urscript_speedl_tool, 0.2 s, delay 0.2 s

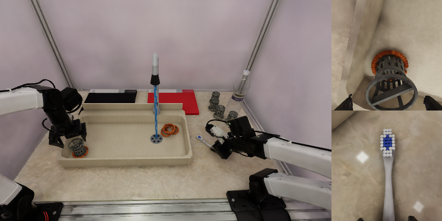R 240 600 440, -33 78 53, 71 -16 68, 37. L -370 546 410, 0 100 1, 91 0 41, 77. Camera 638, 2 66 75, 100 -2 0

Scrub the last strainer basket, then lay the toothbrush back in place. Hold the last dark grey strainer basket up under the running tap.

speedl(in_tool([-0.017, -0.007, 0.022, 0.00, 0.02, -0.03]), a=5) # right
rq_move(153) # right
speedl(in_tool([0.003, -0.001, 0.017, 0.00, 0.00, 0.00]), a=5) # left
rq_move(38) # left
